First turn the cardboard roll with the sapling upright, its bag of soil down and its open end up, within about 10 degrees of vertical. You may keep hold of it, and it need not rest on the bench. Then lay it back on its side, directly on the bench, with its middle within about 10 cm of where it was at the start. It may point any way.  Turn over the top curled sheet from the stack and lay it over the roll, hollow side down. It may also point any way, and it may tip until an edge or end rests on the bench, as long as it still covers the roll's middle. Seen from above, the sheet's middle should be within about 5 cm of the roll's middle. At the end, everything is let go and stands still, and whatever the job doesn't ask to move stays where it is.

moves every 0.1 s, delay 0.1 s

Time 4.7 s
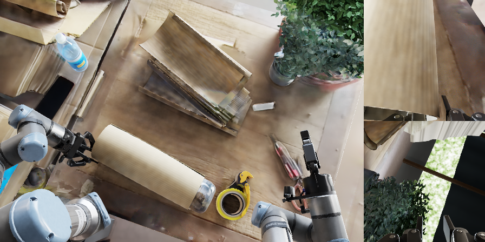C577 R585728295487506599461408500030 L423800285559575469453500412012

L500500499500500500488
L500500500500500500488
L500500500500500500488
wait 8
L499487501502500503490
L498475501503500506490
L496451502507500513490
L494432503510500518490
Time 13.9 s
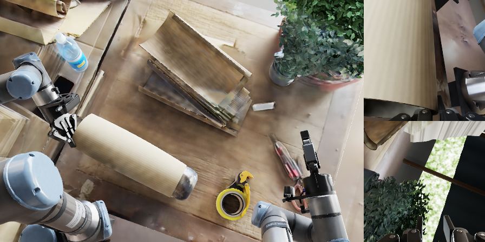C577 R585728295487506599461408500030 L408782293533561428468436430010

L529518485497500494490
L527517485497500494490
L521512489497500496490
L514508492498500497490
L509505495499500498524
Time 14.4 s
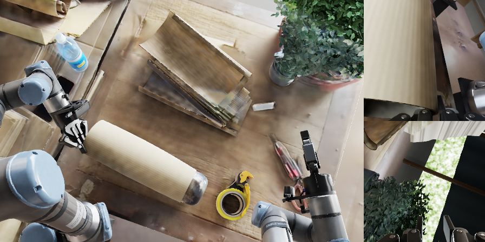C577 R585728295487506599461408500030 L416787289536558427465436432010

L505503497499500499524
L503502498499500499524
L502501499499500500524
L502501499499500500513
hold
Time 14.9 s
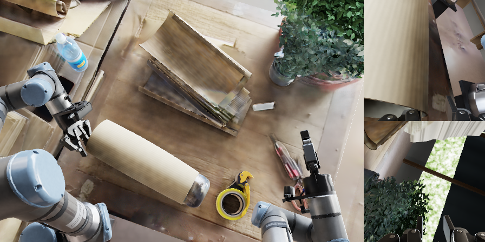C577 R585728295487506599461408500030 L417787289537557426464436432033

hold
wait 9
L491498505
L482497509
L475491513502500500500
L472487516
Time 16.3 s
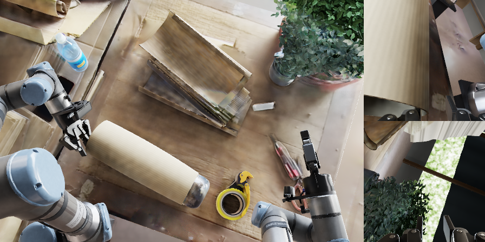C577 R585728295487506599461408500030 L414787290537557426464436432033

L479467515508501499500
L487449514513502499500
L500433523522504499500
L510423532529505499500
L524434552536506499494
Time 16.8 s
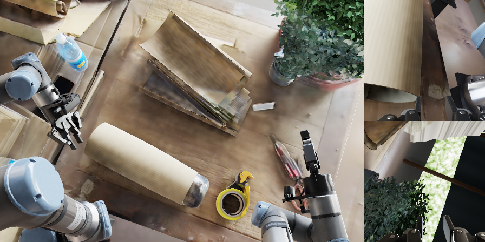C577 R585728295487506599461408500030 L410774296536566434462445425033

L535448568540507499494
L543465582542507499494
L547476591543507499490
L549487597542507499500
L549493600542507499500
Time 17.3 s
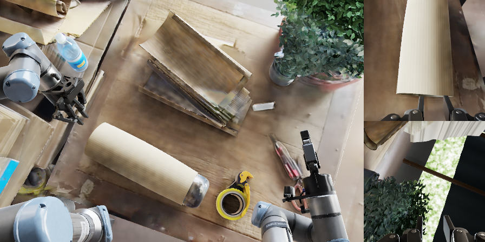C577 R585728295487506599461408500030 L421762318533587464456480412027

L547502601542507499500
L545510602541507498500
L541519601540507498500
L539527600538507498500
L535533599537506499500
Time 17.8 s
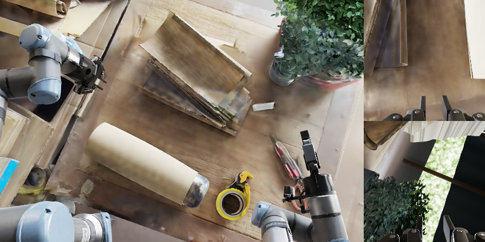C577 R585728295487506599461408500030 L434764349533594502450519415023

L533538598536506499500
L531540593534506499500
L529541588532506499500
L524535573527505499500
L519529558522504499500
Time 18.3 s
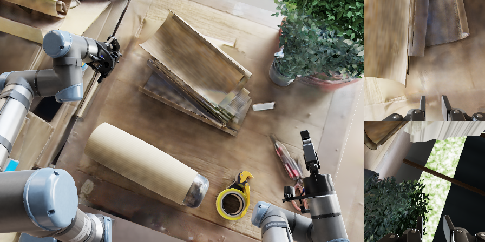C577 R585728295487506599461408500030 L443775378535588533446548431023

L513520538514502499500
L509512523509501499500
L505507513505501499500
L503504506
L502502503
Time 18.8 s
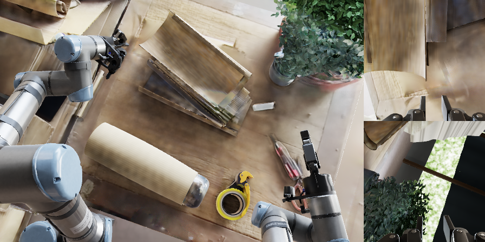C577 R585728295487506599461408500030 L446780387537582543445557439023

L502502501
hold
hold
hold
hold
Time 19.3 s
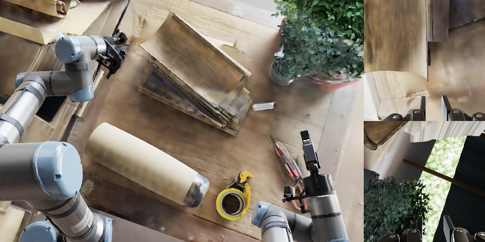C577 R585728295487506599461408500030 L447781388537582543445557439023

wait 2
L506509506
L513518512
L521530521
L527538527500499501500
L528541528
L526542527
L521538524
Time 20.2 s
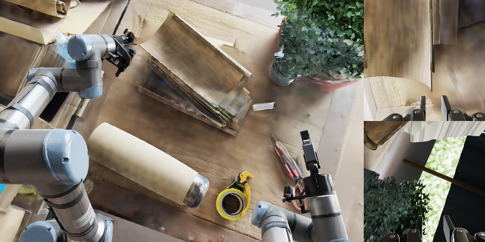C577 R585728295487506599461408500030 L455792395537582543445557439023

L517533520
L513527517
L510523514
L507515510
L504510507
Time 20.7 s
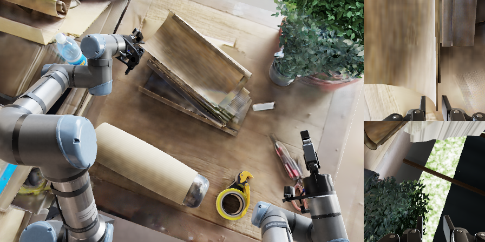C577 R585728295487506599461408500030 L459800399536582543445556439023

L502505504500500500476
L501502502500500500476
L500501502500500500476
hold
L500500501500500500491
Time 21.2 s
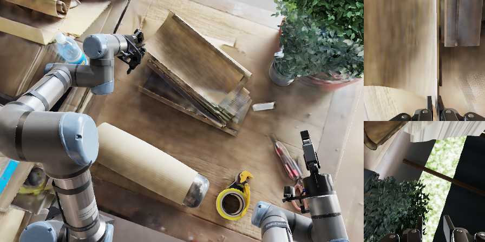C577 R585728295487506599461408500030 L459801400536582543445557439003

hold
hold
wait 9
L498490498
L496481495
L494463493
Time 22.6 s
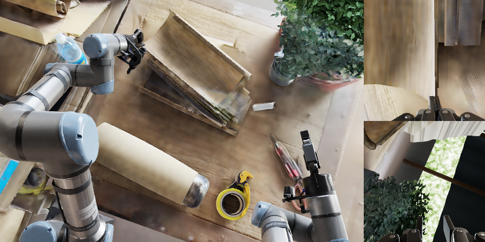C577 R585728295487506599461408500030 L459800399536583543445556438003

L492448493
L489434486498499500497
L487425479495499501497
L482423461487497503497
L477425445480496505497
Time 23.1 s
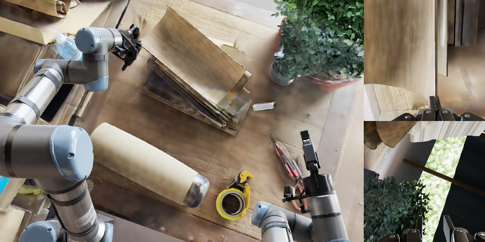C577 R585728295487506599461408500030 L456781394535585539445552435003

R489500503500498500500 L473428431473495506497
R477500506500496500500 L470431422469495507497
R460500510500492500500 L469433416466495508497
R446500514500490500500 L468433413464494508497
R436500516501488500500 L468433411461494509497
